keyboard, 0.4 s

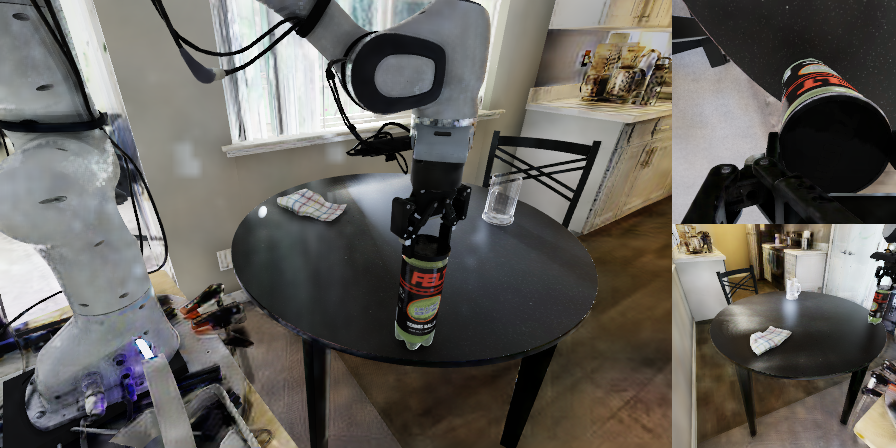R 149 293 466, 0 100 -2, 87 1 49, 77. Camera 503, -1 47 88, 100 1 0

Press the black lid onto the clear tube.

> x39
